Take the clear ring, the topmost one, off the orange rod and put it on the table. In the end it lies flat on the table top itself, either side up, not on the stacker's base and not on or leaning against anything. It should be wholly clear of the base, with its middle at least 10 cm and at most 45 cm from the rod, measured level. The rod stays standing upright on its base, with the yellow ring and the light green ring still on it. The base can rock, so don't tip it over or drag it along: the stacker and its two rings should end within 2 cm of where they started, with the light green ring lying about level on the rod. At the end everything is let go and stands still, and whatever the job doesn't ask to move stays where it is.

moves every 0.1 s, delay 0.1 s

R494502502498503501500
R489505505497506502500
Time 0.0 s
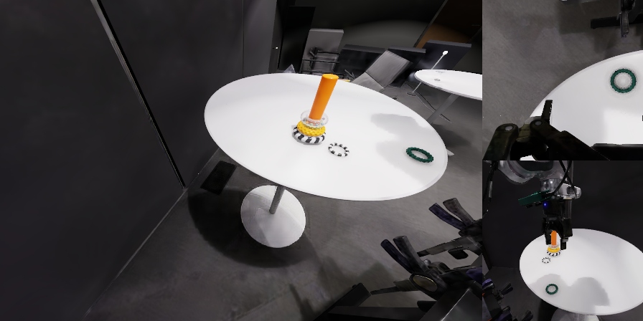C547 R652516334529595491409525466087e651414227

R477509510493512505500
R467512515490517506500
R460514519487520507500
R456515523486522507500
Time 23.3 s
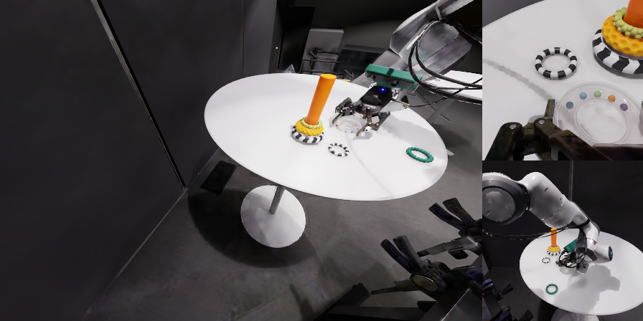C547 R589580357429551452446503584083e646468297

R496511511504499500490
R496510510504499500490
R496511509504499500490
R497510507503499500514
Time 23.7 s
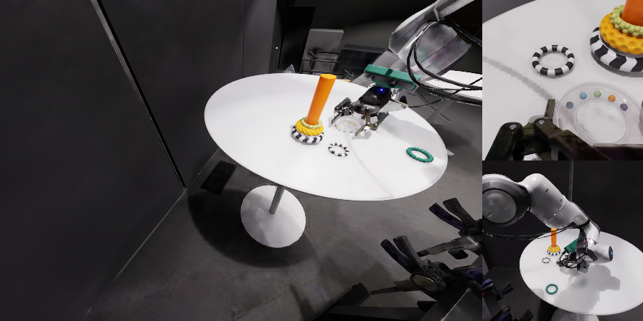C547 R589581358429551452446502584083e646469298

R497508505502499500505
R502501504501500500505
R506494504
R513484506
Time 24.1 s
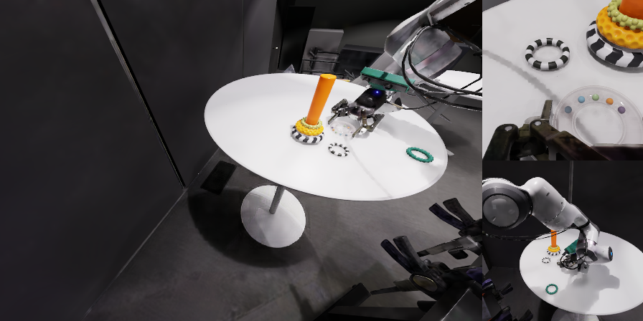C547 R588583360429552453445500583088e645471298

R519476506
R527464509
R533453510
R536447511
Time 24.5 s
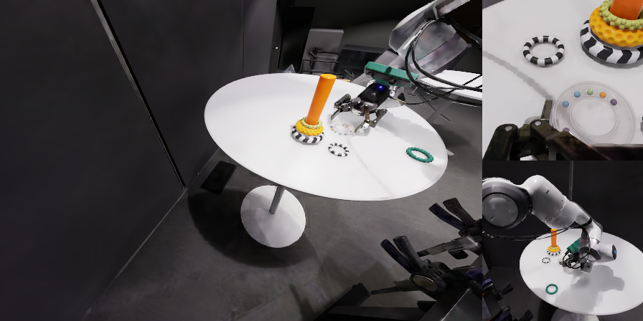C547 R591579364429553454445498584088e646471298

R536446511497500499500
R529455507497500499500
R523465503496500498500
R515477497496500498500
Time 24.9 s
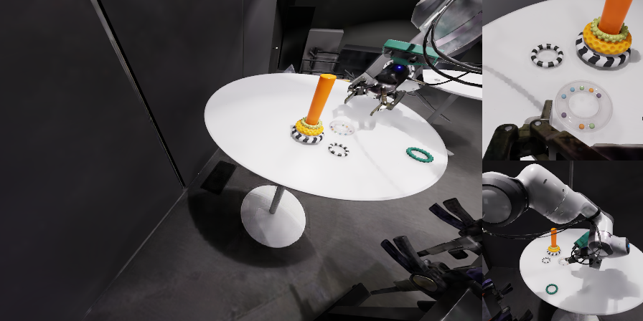C547 R600567369428553455445497584088e650468297

R509486494496500498500
R506490492496500499500
R506491491496500499500
R506491492496500499500
R506491492496500499500
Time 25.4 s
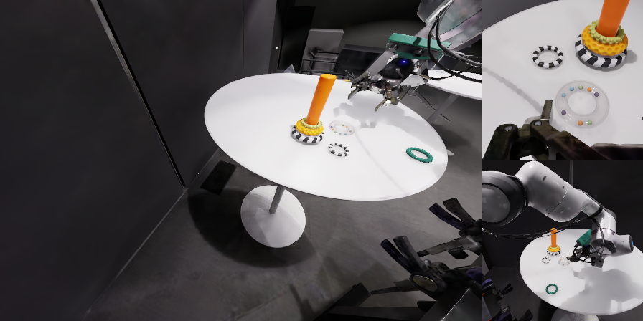C547 R602564370429554455445497584088e651467297

R505491493497500499500
R504492495
R503494497
R501497497
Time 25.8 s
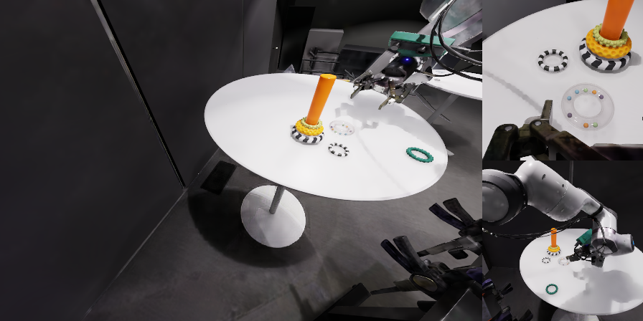C547 R603562369429553453445500583088e652466297

R500500497
R499502497
R499502498
hold
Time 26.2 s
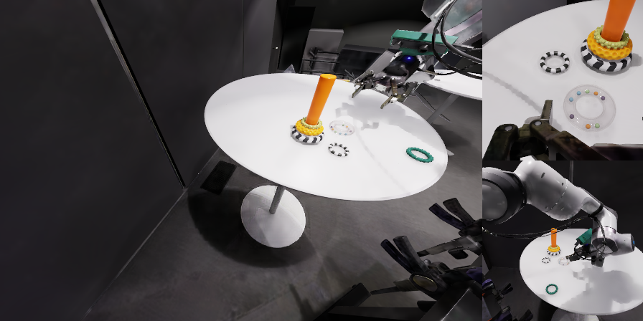C547 R603562368429553453445501584088e652466297

hold
hold
hold
hold
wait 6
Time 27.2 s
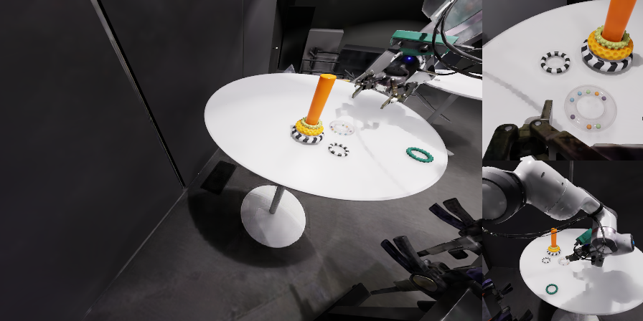C547 R603562368429553453445501584088e652465296

hold
hold
hold
hold
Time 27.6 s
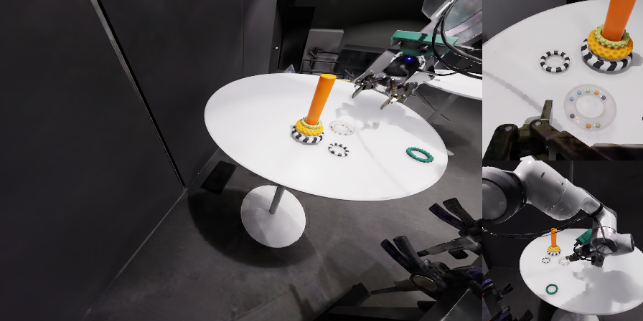C547 R603562368429553453445501584088e652465296

hold
hold
hold
hold
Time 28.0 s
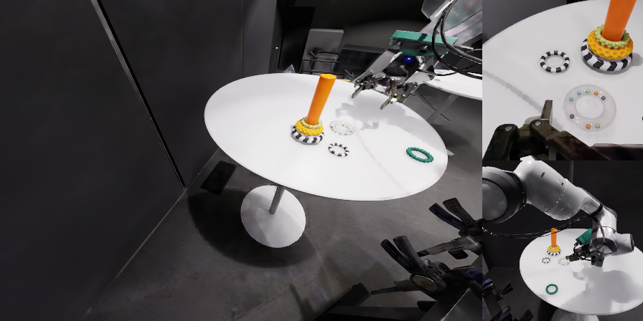C547 R603562368429553453445500583088e652465296

hold
hold
hold
hold
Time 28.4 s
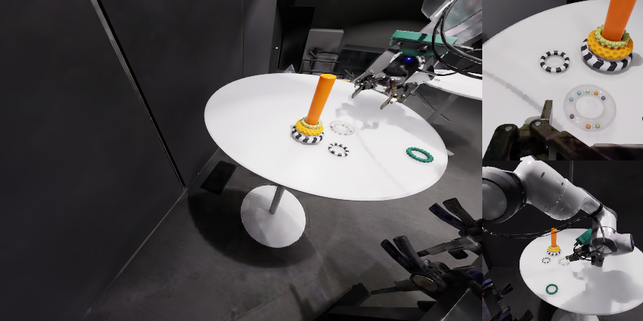C547 R603562368429553453445500583088e652465296

done
